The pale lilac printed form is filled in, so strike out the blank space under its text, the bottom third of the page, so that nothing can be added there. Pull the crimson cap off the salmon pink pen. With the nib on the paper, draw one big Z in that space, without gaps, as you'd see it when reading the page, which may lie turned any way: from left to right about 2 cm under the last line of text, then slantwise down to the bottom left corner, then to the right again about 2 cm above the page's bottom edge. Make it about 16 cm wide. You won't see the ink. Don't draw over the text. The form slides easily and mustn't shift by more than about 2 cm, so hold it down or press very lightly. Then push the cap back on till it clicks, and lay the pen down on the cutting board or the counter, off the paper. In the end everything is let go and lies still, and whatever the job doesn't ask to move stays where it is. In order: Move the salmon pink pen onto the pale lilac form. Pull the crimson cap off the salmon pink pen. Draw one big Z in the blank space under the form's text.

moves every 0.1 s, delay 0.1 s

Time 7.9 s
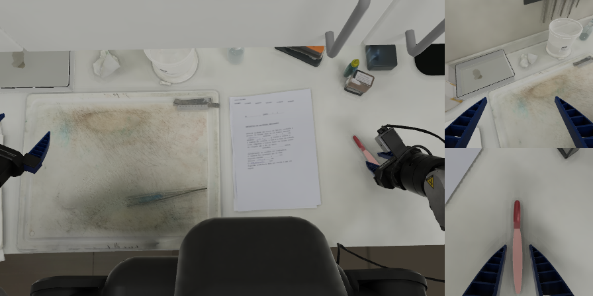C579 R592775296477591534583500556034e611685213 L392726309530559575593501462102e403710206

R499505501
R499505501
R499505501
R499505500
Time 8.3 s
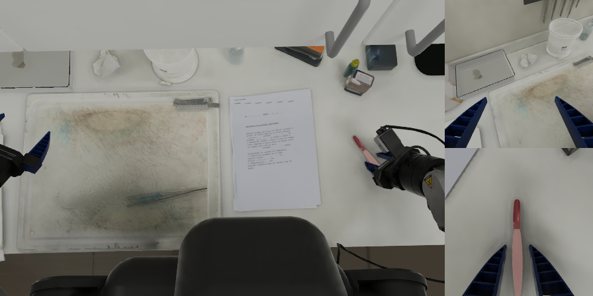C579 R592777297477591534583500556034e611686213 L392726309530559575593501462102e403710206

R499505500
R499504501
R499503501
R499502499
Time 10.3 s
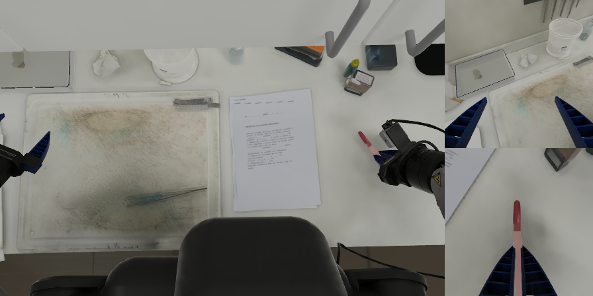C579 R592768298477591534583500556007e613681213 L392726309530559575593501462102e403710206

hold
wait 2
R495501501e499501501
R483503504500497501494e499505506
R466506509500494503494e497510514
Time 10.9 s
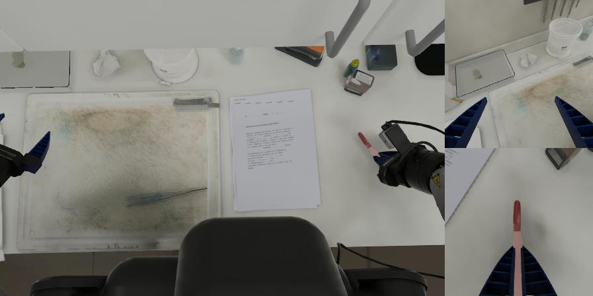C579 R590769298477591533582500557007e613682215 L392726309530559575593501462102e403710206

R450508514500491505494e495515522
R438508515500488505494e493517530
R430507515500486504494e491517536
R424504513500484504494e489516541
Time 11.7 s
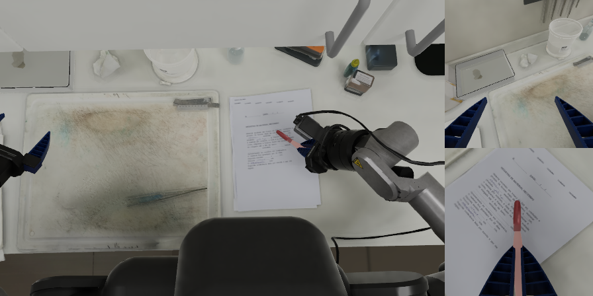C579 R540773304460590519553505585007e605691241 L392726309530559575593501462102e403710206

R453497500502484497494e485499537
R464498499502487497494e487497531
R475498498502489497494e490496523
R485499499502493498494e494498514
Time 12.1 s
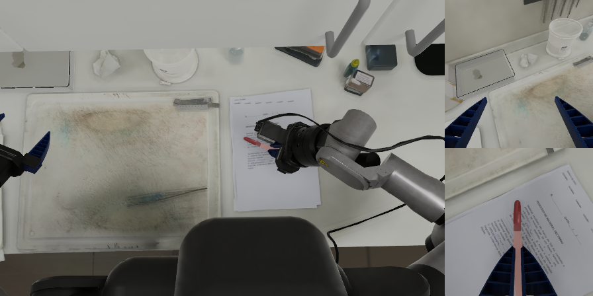C579 R525772303461591514536501593007e601691252 L392726309530559575593501462102e403710206

R493499500501497499494e497499506
R497499500
hold
hold
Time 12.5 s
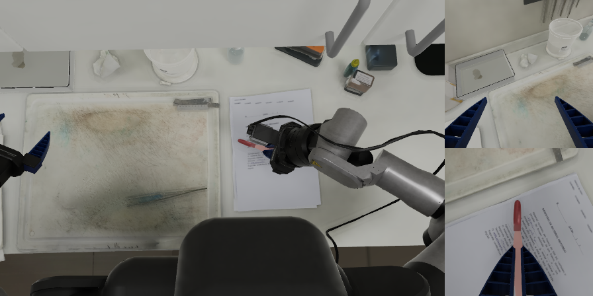C579 R524772303461591514534500594007e599691255 L392726309530559575593501462102e403710206

hold
R498502501
R499504501
R500505501
R500504500
R499505500
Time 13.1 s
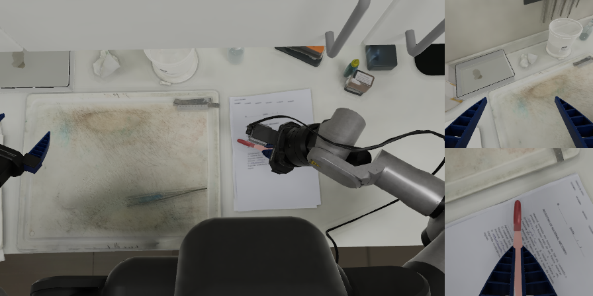C579 R523773304461591514533500594007e599691255 L392726309530559575593501462102e403710206

R499506500
R500506499
R500505499
R500504499
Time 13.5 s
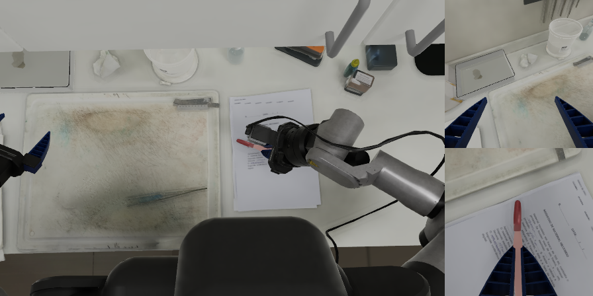C579 R523775304461591514533500594007e598692255 L392726309530559575593501462102e403710206

R500504500
R500504500
R500504499
R500504499
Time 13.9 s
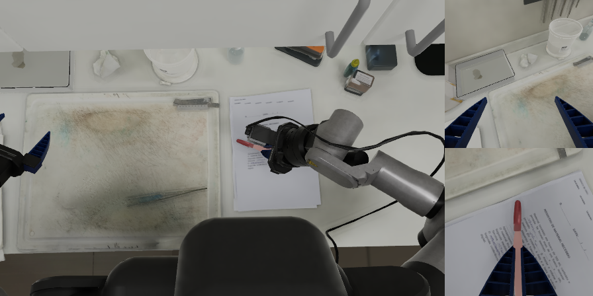C579 R523776304461591514533500594007e598692255 L392726309530559575593501462102e403710206

R501504499
R500504499
R500504499
R500500500
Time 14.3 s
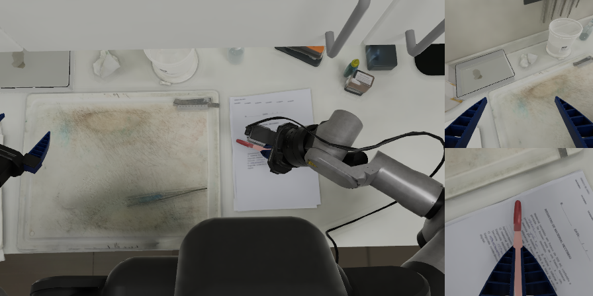C579 R523777304461591514533500594008e598693255 L392726309530559575593501462102e403710206

R500500500
R500500500
hold
hold
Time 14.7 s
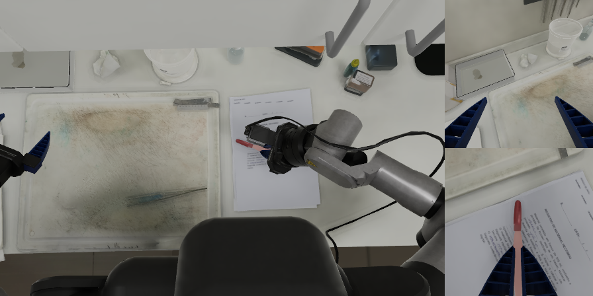C579 R522777304461591514533500594008e598693255 L392726309530559575593501462102e403710206

hold
R501499500500500500540
R501499500500500500540
R503489500500500500540
R504478500501500500540
R518468498504500506540
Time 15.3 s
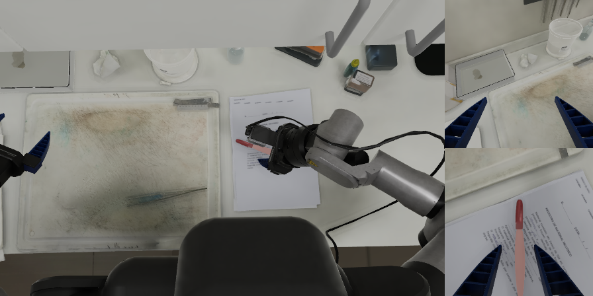C579 R523773303461591513534500594063e601689252 L392726309530559575593501462102e403710206

R531463492506499513539
R545466487506500514522
R544466486505501514509
R544466487505501513500
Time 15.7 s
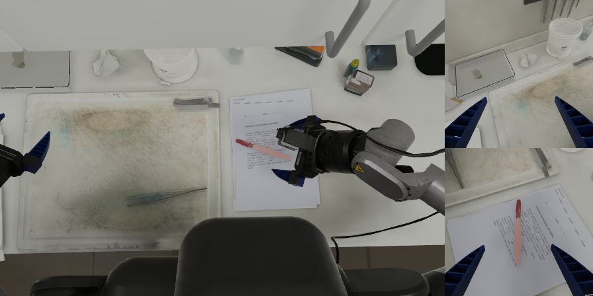C579 R535757299442579519531500595102e614675241 L392726309530559575593501462102e403710206

R542468488505501512500
R530483493503502506500
R531482492503502507500
R534470489505500513500
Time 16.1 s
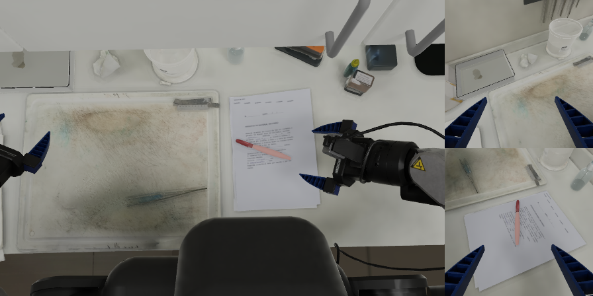C579 R546745296430567523530499595102e620662229 L392726309530559575593501462102e403710206

R530483493502502507500
R514498498500503501500
hold
hold
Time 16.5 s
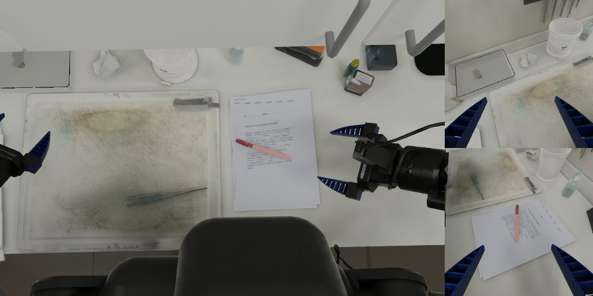C579 R554741294426562526532499595102e620660222 L392726309530559575593501462102e403710206

hold
hold
L503501501e500501501
L510504506500502498500e501502505
L521508512499505496500e502504511
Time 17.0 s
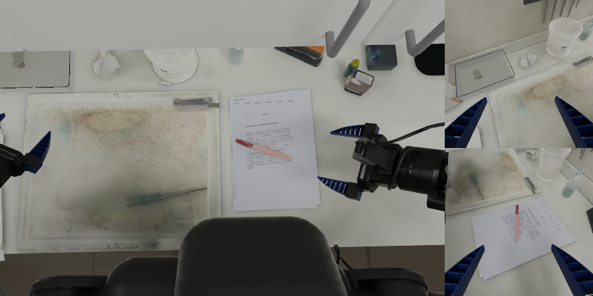C579 R554741294426562526532499595102e620659222 L393726310531559575592501462102e403710208

L533512517499508495500e503506517
L544514521499510494500e506508522
L555516524498512493500e508509527
L566516526498515493500e509509532
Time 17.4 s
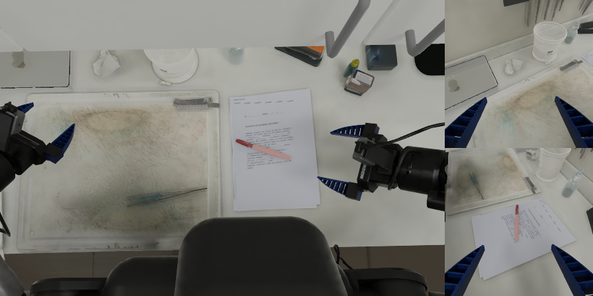C579 R554741294426562526532499595102e620659222 L409732318545557569586492450102e405713215

L576516524497518494500e510508535
L584515521497520495500e512506538
L591513517497521496500e515505540
L596512511497523498500e517503542
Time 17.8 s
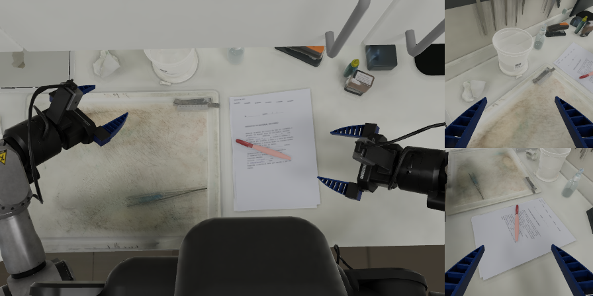C579 R554741294426562526532499595102e620659222 L442739327565556551569484430102e410715230

L597510504497525500500e518500544
L595510496498526503500e520496544
L592511488499526506500e521494543
L585513480500527508500e522491541
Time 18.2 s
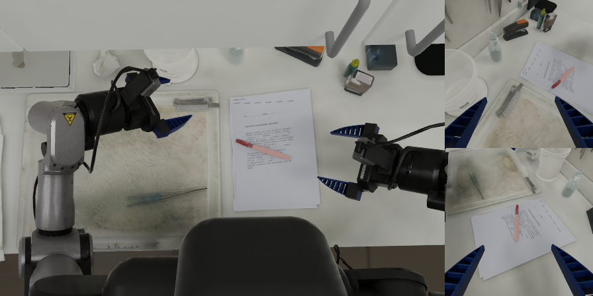C579 R554741294426562526532499595102e620659222 L480744326576560523541483410102e417714247

L575515476500526510500e523488540
L563518473501525513500e524486538
L552521472503525515500e524484535
L539523473505524516500e523483532
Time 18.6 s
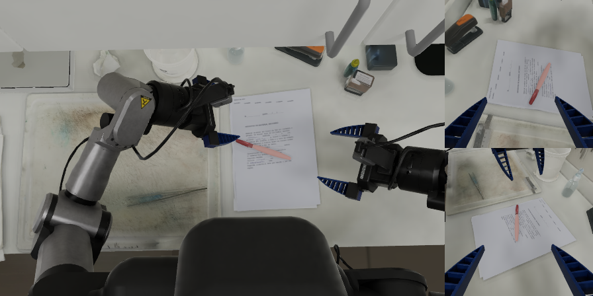C579 R554741294426562526532499595102e620659222 L507751316569573497509488401102e426709262

L527524476505521517500e521482528
L516524481506519518500e521482525
L508523487507517517500e520482522
L501521492507515516500e517483518
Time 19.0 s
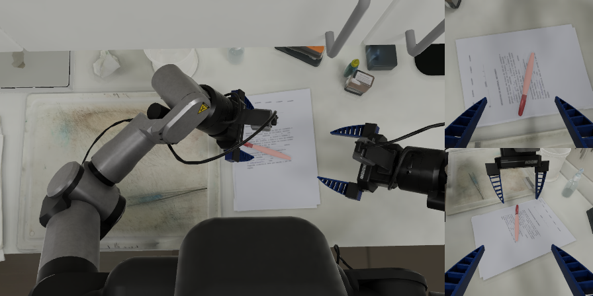C579 R554741294426562526532499595102e620659222 L514761308547587487484494401102e434702272

L496518497507513515500e515484516
L493514501507511513500e513486513
L492511503506508511500e510489509
L493508503504506508500e508492506
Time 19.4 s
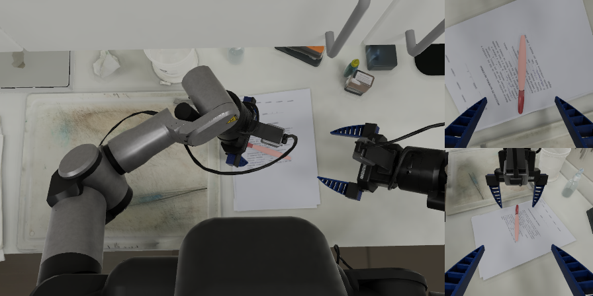C579 R554741294426562526532499595102e620659222 L512767308528595490470499405102e439697277

L496504502502503505500e505495504
L499501501e502498502
hold
hold
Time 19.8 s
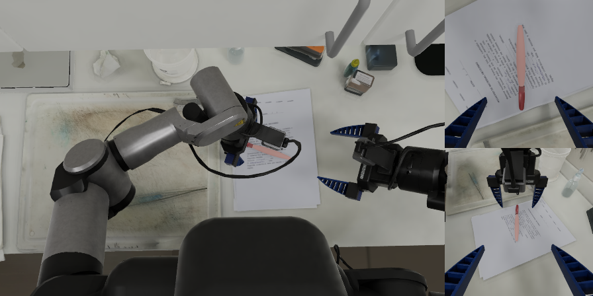C579 R554741294426562526532499595102e620659222 L512768308524597491467499405102e441695278

hold
hold
L499502500501501500460
L498504500501501500460
L498505500500500499460
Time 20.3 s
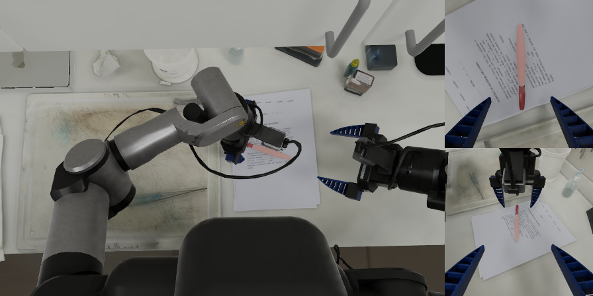C579 R554741294426562526532499595102e620659222 L511769308524597491467500406070e440695279

L497505500500500499460e494489507
L497505500500500500471e494486509
L495504502501501501486
L498504501
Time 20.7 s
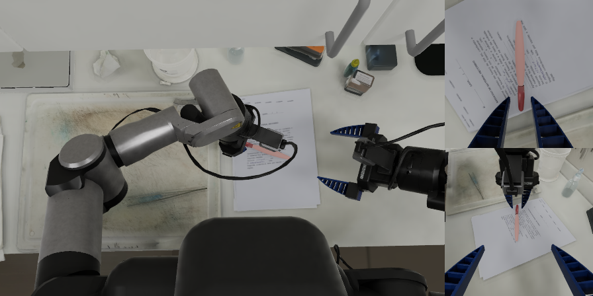C579 R554741294426562526532499595102e620659222 L510770308524597491466500406029e439693280

L497504501
L498504499e498493504
L499505499e498492505
L498504502
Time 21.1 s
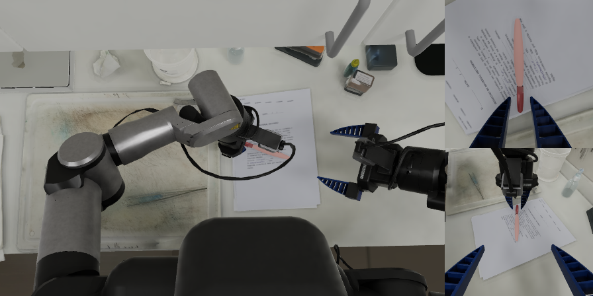C579 R554741294426562526532499595102e620659222 L510772308524597491466500406028e438692281

L499504501
L500504500
L501505499
L500506499
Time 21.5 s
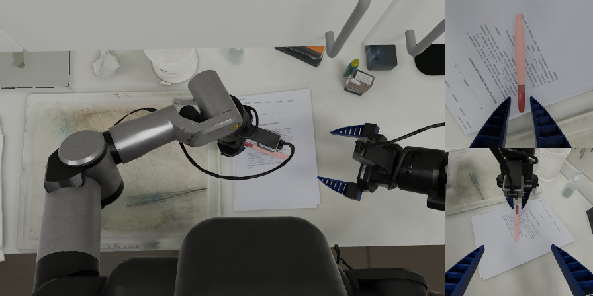C579 R554741294426562526532499595102e620659222 L510773309524597492466500406028e439691282

L500506499e501496502
L500506499e501495503
L499504501
L499504501
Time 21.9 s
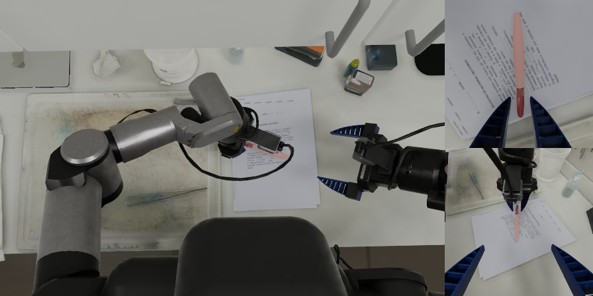C579 R554741294426562526532499595102e620659222 L510776308524597491466500406028e439690282

L500503500
L501502499
hold
hold
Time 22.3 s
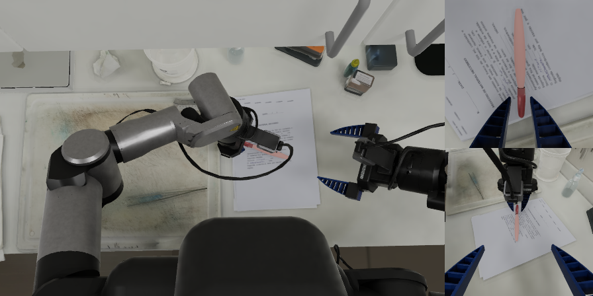C579 R554741294426562526532499595102e620659222 L510776309524597492466500406028e439690282

hold
L500501499500500500471
L500500499500500500471
L500500499500500500485
L500500500500500500489
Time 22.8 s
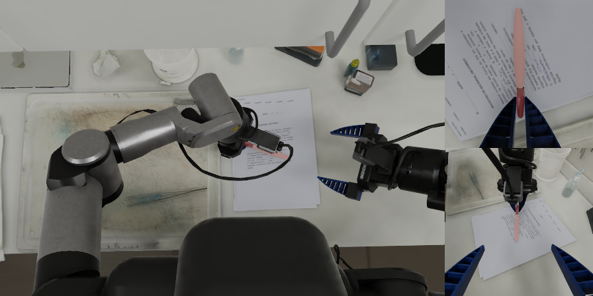C579 R554741294426562526532499595102e620659222 L510776308524597491466500406012e438691282

L500500500500500500489
L500500500500500500489
L498492497497500493490
L496484494495500487490
L493485494494499485490
L495488492493500484490
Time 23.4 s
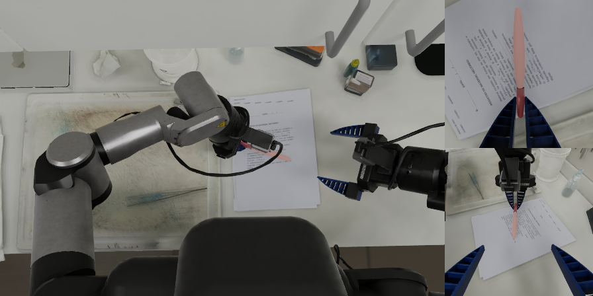C579 R554741294426562526532499595102e620659222 L509772306538592486465500406012e430692280

L494490492493499484490
L494490493493498485490
L495490493493499485490
L495490494494499484490
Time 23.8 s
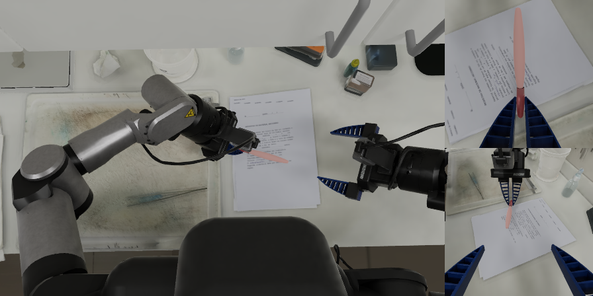C579 R554741294426562526532499595102e620659222 L507768303557579478465499406012e421695275

L494491494493499485490
L493491493493499485490
L494490493493499485490
L493490493493499485490
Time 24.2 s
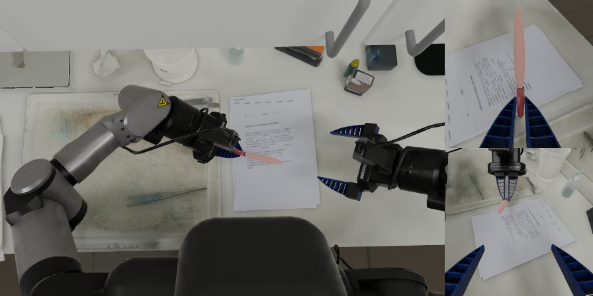C579 R554741294426562526532499595102e620659222 L505764300573562471464499407012e417699269

L497494497496499491490
L500498500498499497490
L501498500
hold
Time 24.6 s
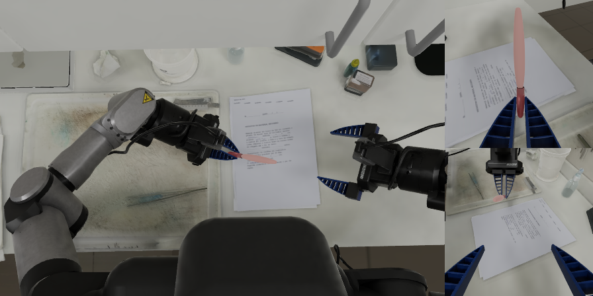C579 R554741294426562526532499595102e620660222 L504763299578555470465498406012e417701267

hold
R497502501501501502500e499505499
R487507503502502506500e497519496
R472514504503503512500e492539494
R456518507505504517500e485553495
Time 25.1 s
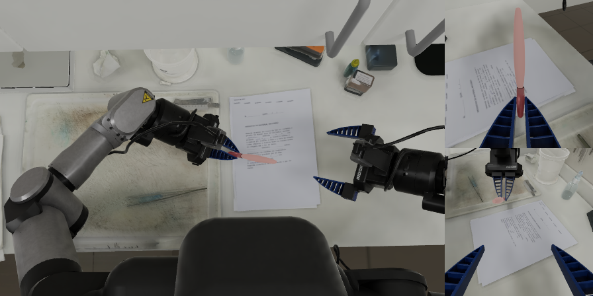C579 R549744295422555529534498594102e618668221 L504762299578555470465498406012e417701267

R441519506505503519500e478560498
R429517503505501519500e472561503
R426510502505500518500e469554506
R434505499503499515500e471542508
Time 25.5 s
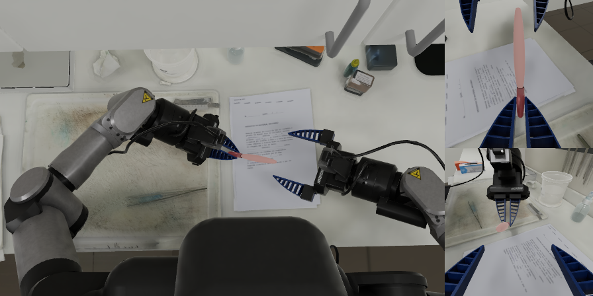C579 R523750296412531535536500593102e610688220 L504762299578555470465498406012e417701267

R456502499502498509500e480526507
R481500500501499504500e491511504
R496500501
hold
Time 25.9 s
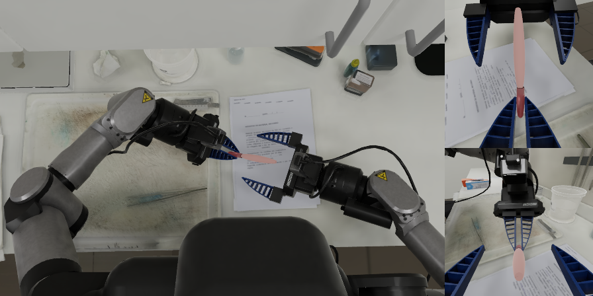C579 R512751295409524534535501594102e604696222 L504762299578555470465498406012e417701267

hold
R498499500
R498499500
hold
hold
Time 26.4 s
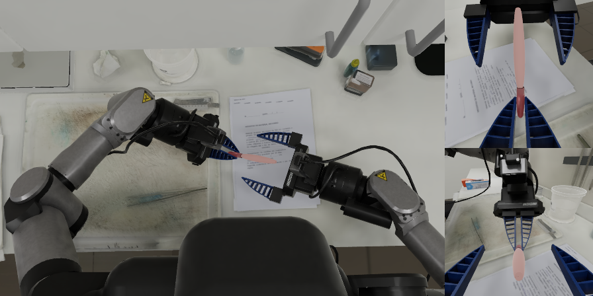C579 R512751295409523534535501594102e604697222 L504762299578555470465498406012e417701267

hold
R495503502499500500460
R491507504499500500460
R489510505500500500460
R493507503500500500460
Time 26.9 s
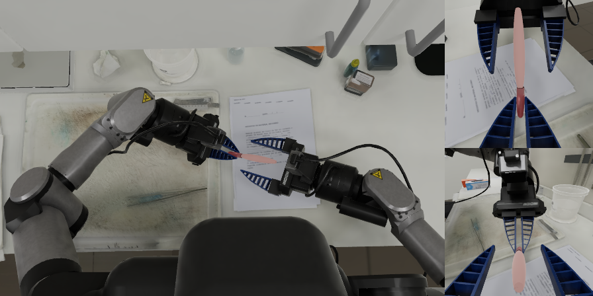C579 R509753296409523533535502594058e602698223 L504762299578555470465498406012e417701267

R498503501500500499460
R501501501500500499460
R501500500500500500474
R500500500500500500492
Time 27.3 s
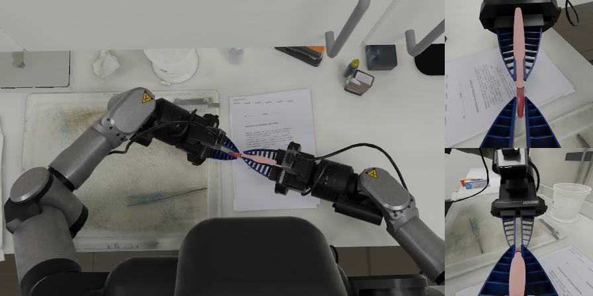C579 R508754297409524534535502594008e602699224 L504762299578555470465498406011e417701267

R500500500500500500494
R500500500500500500494
R500500500500500500494
hold
R505496498
R509492497
R509492496
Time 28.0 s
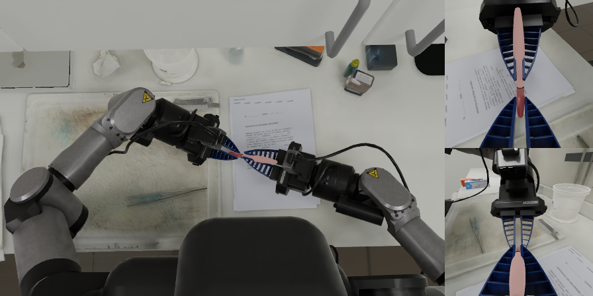C579 R510752296409524534535502594008e603698224 L504762298578554470465498406011e417701267

R509492496 L498502501
R510491496
R510490495
R510490495
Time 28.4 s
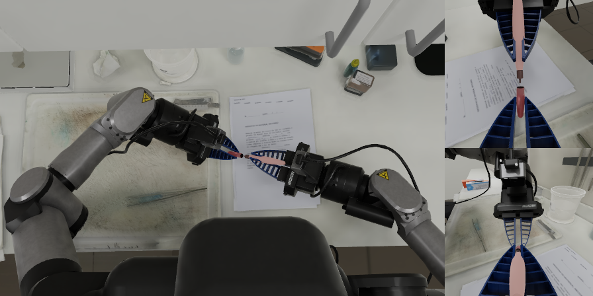C579 R514749295409524534535502594008e605695222 L504762299578555470465498406011e417701267

R511490495
R510491496
R504501497498501494494 L503503501497496505490
R497509496495501488494 L505506503494493511490
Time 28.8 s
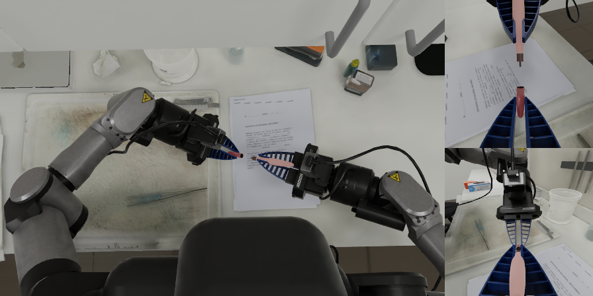C579 R517747294410527534536503593008e609690221 L504763299577556471468495405011e417701268

R494507495496499491494 L504504502497496508490
R494506496497499491494 L503504503497495508490
R494511497496500488494 L503507504494493512490
R494506496497499491494 L504503503497496509490
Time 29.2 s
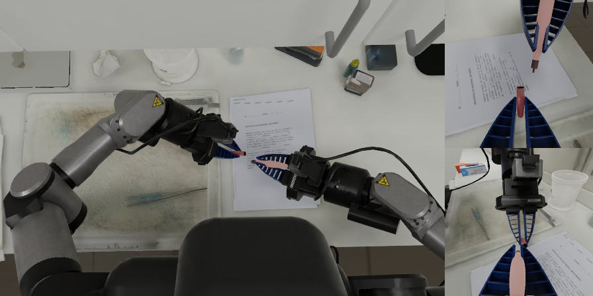C579 R515751293416543533538503592008e613682230 L505766300571565473479483404011e418699270

R494506496497499491494 L505503503497496508490
R492509496496499490494 L504506503494493511490
R495505497498498492494 L504504503497496507490
R499502499500498494494 L502501502499499503490
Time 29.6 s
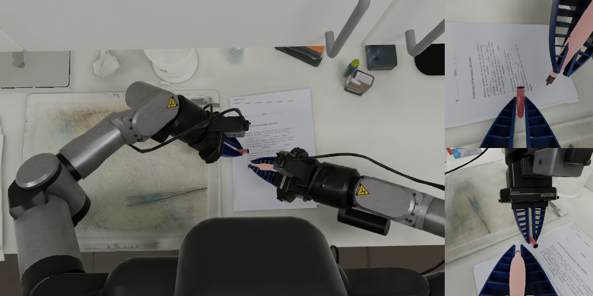C579 R513754291422554530538504592008e614671246 L507767301565572474488476404011e420697273

R497505498499500493493 L502504502497496506490
R497504499499500494493 L502503501498497505490
R497506498498498492493 L503503501498497506490
R497507499497500492493 L502504503496495508490
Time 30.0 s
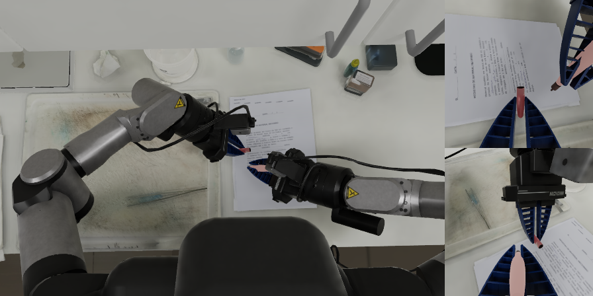C579 R513757290427562529540503592008e609662261 L507769302560575474495471404011e423696275

R494506498497499491493 L504503503496496508490
R495507497497499491493 L503504503496496508490
R494505498498498492493e483493520 L503504502496496508490
R495505499498499493493e489498512 L503503502497496507490
